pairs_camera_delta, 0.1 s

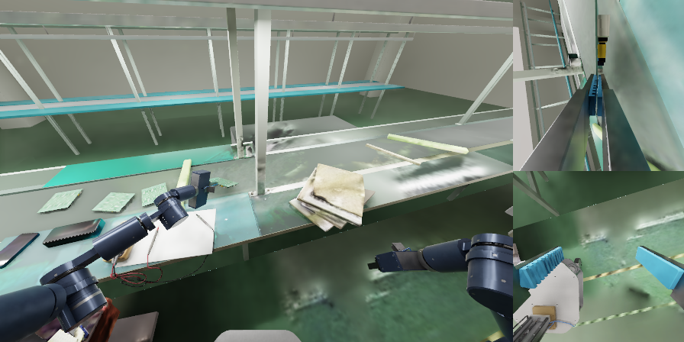R 426 312 536, -1 57 82, 100 -1 2, 92. L -214 67 848, 35 -10 93, -18 97 17, 2. Base. Camera 675, 0 -80 -61

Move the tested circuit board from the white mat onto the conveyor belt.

R: position x=+0 y=+0 z=+0 rotation rx=-0.1 ry=+0.1 rz=+0.0 | L: position x=-19 y=-10 z=+22 rotation rx=-0.3 ry=-1.9 rz=-1.1 grip=-2 | base forward=+0 left=+0 turn_left=+0.0
